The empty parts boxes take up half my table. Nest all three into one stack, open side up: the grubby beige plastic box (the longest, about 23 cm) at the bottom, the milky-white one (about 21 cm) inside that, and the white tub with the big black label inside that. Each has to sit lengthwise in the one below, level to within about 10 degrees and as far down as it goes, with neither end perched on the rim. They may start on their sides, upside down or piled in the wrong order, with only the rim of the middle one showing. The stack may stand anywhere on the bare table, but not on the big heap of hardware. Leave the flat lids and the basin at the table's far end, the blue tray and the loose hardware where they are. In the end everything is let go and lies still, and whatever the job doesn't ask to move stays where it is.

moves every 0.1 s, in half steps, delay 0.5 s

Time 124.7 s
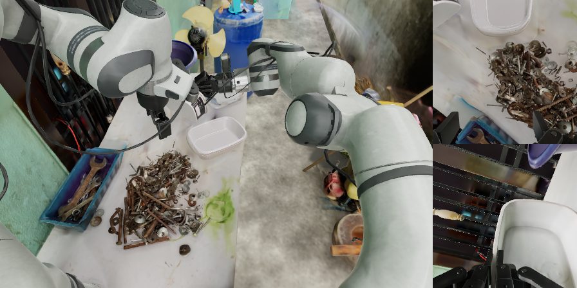C547 R474639448401515495512593534007e565587343 L462629382489597520547523415086e416517272

R541506459532478500493
R545510459532480500493
R545508459531480498493
R543506458530480496493
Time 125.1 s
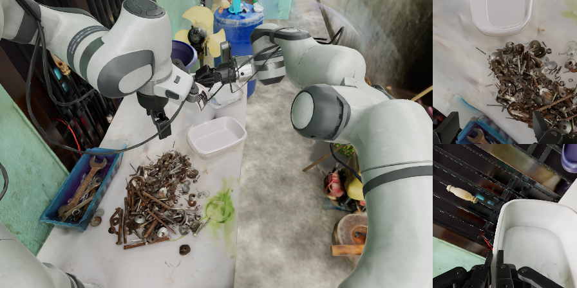C547 R477631443403518486507583555007e567581342 L462629382489597520547523415086e416517272

R541506459531480498493
R543514458532480500493
R545516458531480498493
R543514458531480498493
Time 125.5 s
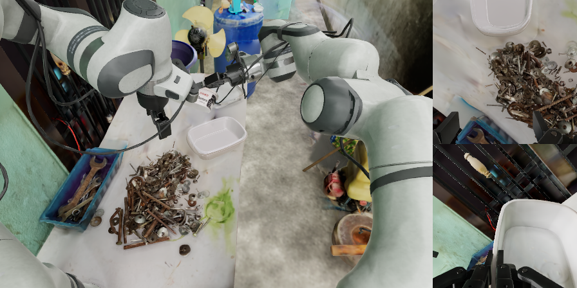C547 R487633434406524476498567574007e571576341 L462629382489597520547523415086e416517272

R539516458531480498493
R539524458531480498493
R539526459531480498493
R538524462533480497493
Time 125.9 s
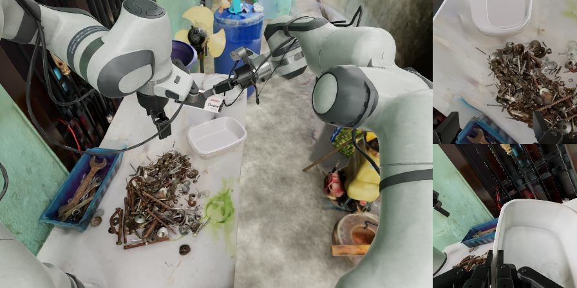C547 R496635426411531468486548587007e574569339 L462629382489597520547523415086e416517272

R537522460533480497493
R536524463531482498493
R532522468527484497493
R524518477518490498493
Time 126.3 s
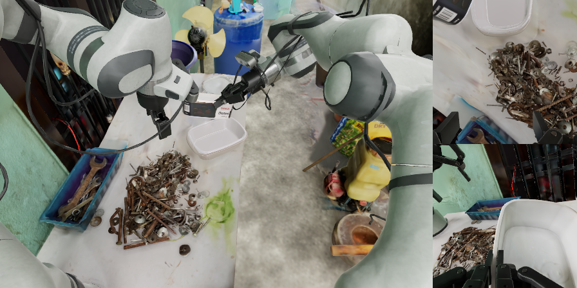C547 R504639417416541463472526592008e576561335 L462629382489597520547523415086e416517272

R516516484515492499493
R513518487515492499493
R511518490513492500493
R508512491510494499493
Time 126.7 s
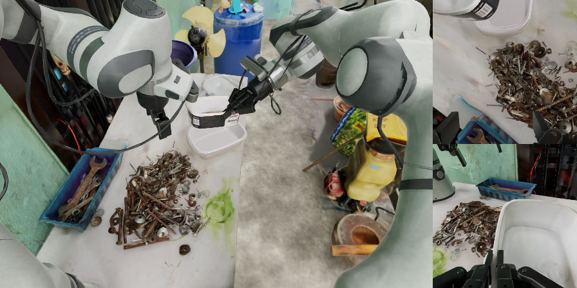C547 R511644410422550462459505591008e576554331 L462629382489597520547523415086e416517272

R508510493508496499493
R505506496506498500493
R505508496506498500493
R505510496506496500493
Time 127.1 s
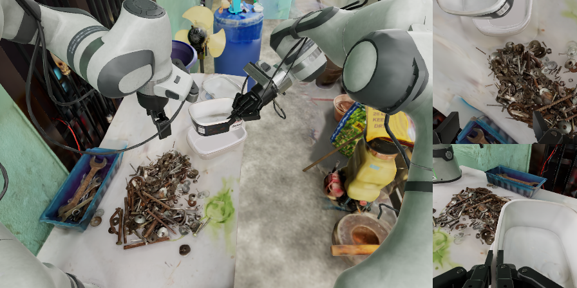C547 R514647407425554462453496588008e577551329 L462629382489597520547523415086e416517272

R506512494508496499493
R504508499
hold
hold
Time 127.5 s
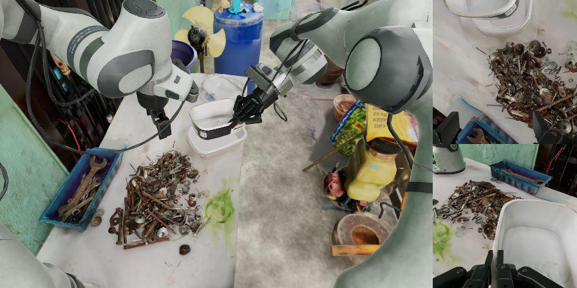C547 R515649406426556463451492587008e577549328 L462629382489597520547523415086e416517272

hold
hold
R496518501498498501493
R494534500
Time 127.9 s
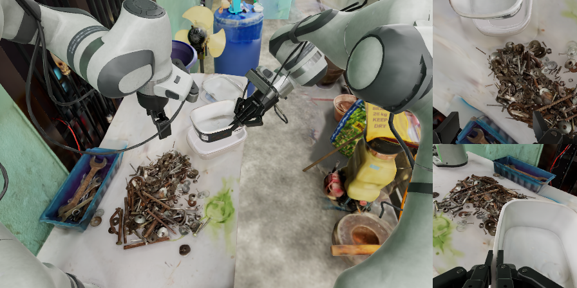C547 R516650405427558464449489585008e577549328 L462629382489597520547523415086e416517272

R494536500
R498526501
R498516501
R498520501497498499493
R498520501
R499514503
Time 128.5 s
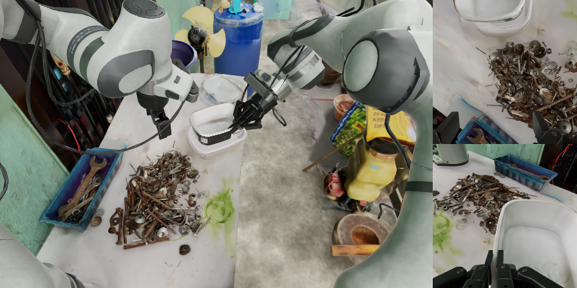C547 R515656404427557462448490585007e577551329 L462629382489597520547523415086e416517272

R500510500
R502514499
R500512500
R500508500
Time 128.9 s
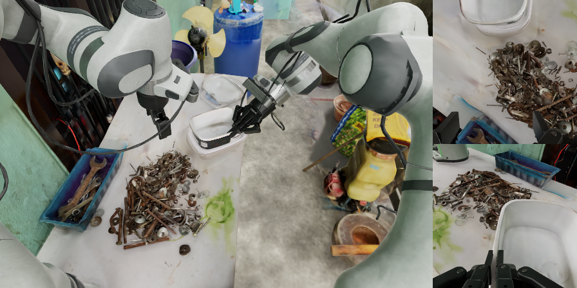C547 R515660405427557462448490585007e577554331 L462629382489597520547523415086e416517272

R501504502
R501506502502500499525
R501506502502500499525
R500504500500500500523
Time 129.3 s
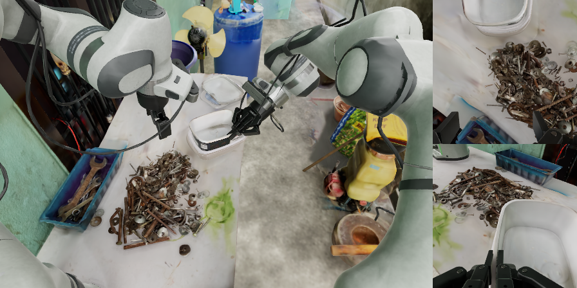C547 R515662404427557461448491585007e576555332 L462629382489597520547523415086e416517272

R499502498500500500514
R499502498500500500505
hold
hold
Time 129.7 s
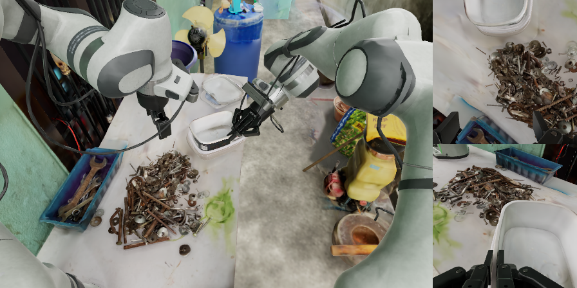C547 R515662405428557462448490585019e576555332 L462629382489597520547523415086e416517272

R513468508
R528438516
R542410520498500501522
R544412519498500501522
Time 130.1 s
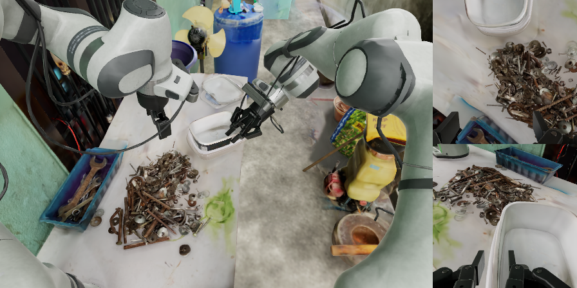C547 R515663404428557462448490585033e577555331 L462629382489597520547523415086e416517272

R540422518498500501540
R537422517499500498538
R529440511499498498534
R519460506498498501525
R505490503498500501515
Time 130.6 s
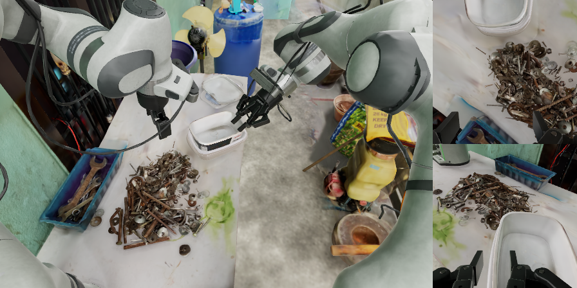C547 R522647408427557462448490585045e579551329 L462629382489597520547523415086e416517272

R503500503498500501506
hold
hold
hold
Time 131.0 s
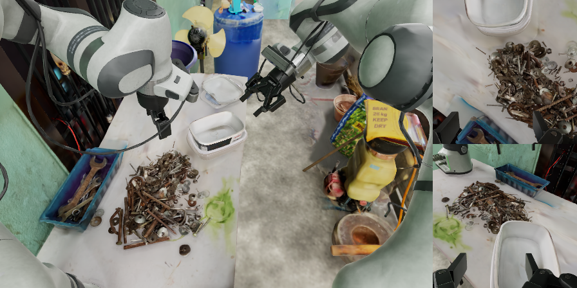C547 R528634411427557462448490585082e581549327 L462629382489597520547523415086e416517272

hold
hold
hold
hold
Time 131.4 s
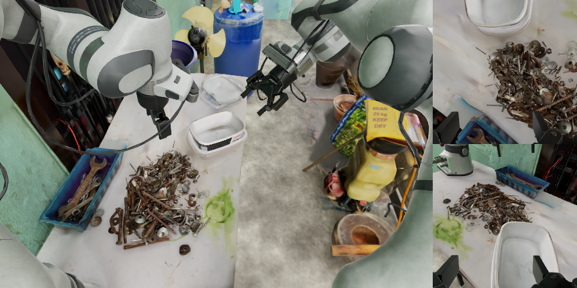C547 R528634412427557462448490585088e582549327 L462629382489597520547523415086e416517272

hold
hold
hold
hold
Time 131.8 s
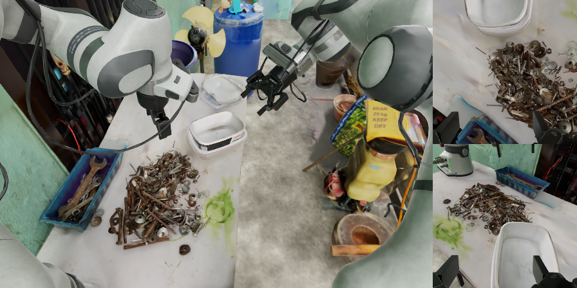C547 R528634412427557462448490585088e582550327 L462629382489597520547523415086e416517272

hold
hold
hold
hold
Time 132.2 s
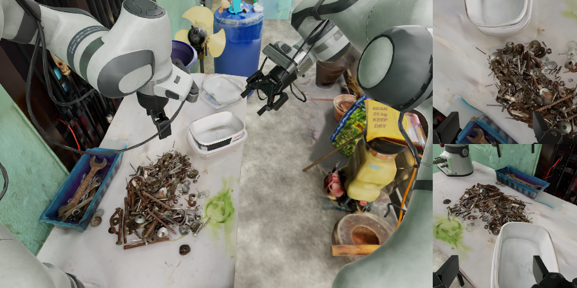C547 R528634412427557462448490585088e582550328 L462629382489597520547523415086e416517272

hold
hold
hold
hold
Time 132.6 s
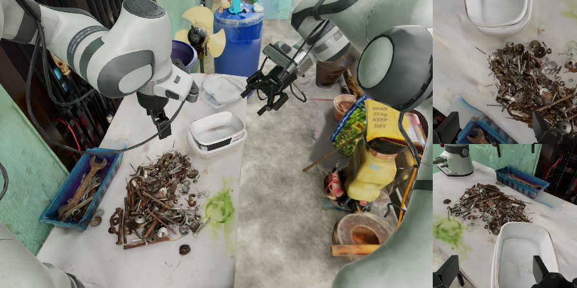C547 R528634412427557462448490585088e582550328 L462629382489597520547523415086e416517272

done
